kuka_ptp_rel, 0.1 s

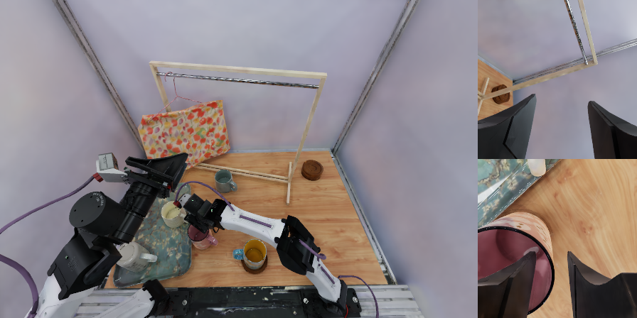R joints 62 128 112 -40 5 0, 264 167 104, 33 46 -83, 86 -50 7, 35. L joints -40 52 81 -21 -23 -64, 243 151 527, 95 -29 13, -22 -32 92, 56. Camera -55 1 873, 66 1 -75, -1 -100 -3

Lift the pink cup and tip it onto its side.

R: GRIP(0.0)
L: GRIP(69.9)
